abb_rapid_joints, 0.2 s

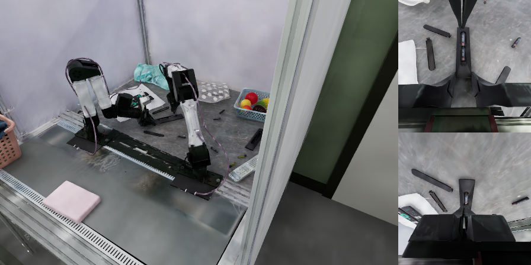R joints 44 130 115 -69 10 85, 334 14 63, 18 -7 -98, -67 -74 -7, 0. L joints -40 90 6 61 3 1, 238 98 18, 68 -63 -38, -68 -73 0, 44. Camera -712 -644 902, 70 33 -64, 43 -90 0
T_ROB_R: MoveAbsJ [43.9,130.4,114.9,-69.4,9.9,85.1], vmax, fine, tool0;
T_ROB_R: g_MoveTo 0.0;
T_ROB_L: MoveAbsJ [-40.4,89.9,5.8,61.2,2.7,1.5], vmax, fine, tool0;
T_ROB_L: g_MoveTo 43.6;

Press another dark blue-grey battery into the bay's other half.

T_ROB_R: MoveAbsJ [43.3,132.5,114.4,-68.9,9.8,84.8], vmax, fine, tool0;
T_ROB_L: g_MoveTo 0.0;
